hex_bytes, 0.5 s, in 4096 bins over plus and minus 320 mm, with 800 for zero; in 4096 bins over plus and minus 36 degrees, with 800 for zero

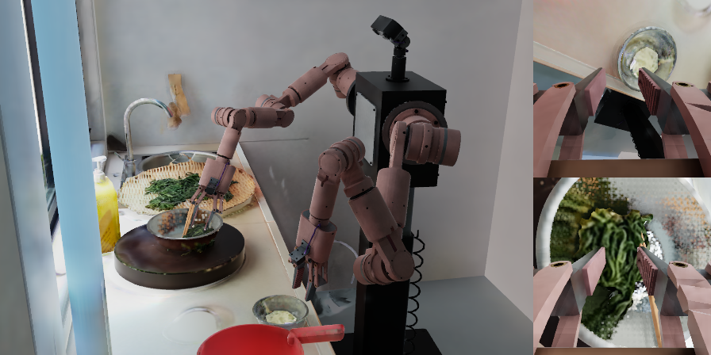R -194 738 1629, -33 85 -41, -94 -30 14, 36. L 83 710 1213, -14 97 18, -59 -23 77, 37. Camera 844, 0 34 94, 100 0 0

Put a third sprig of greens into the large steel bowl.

81480F7728008008008C9800800800800800800879
